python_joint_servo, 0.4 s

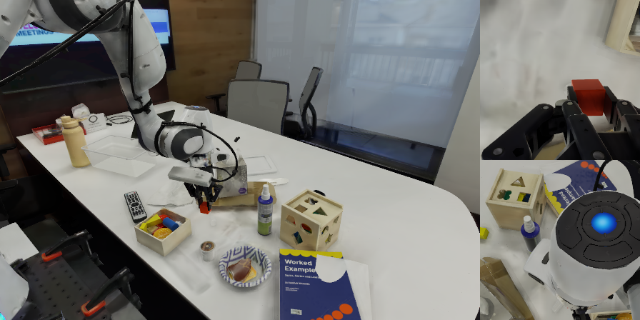R joints 2 45 0 -116 -2 161 -15, 575 23 102, 0 -1 -100, -30 95 -1, 30. Camera 39 -579 669, 69 57 -44, 63 -77 -1
arm.servo_j([0.028, 0.789, 0.004, -2.023, -0.039, 2.811, -0.254])
arm.gripper.move(0.030)

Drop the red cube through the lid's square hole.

arm.servo_j([0.017, 0.736, 0.013, -2.080, -0.038, 2.817, -0.275])
arm.gripper.move(0.000)
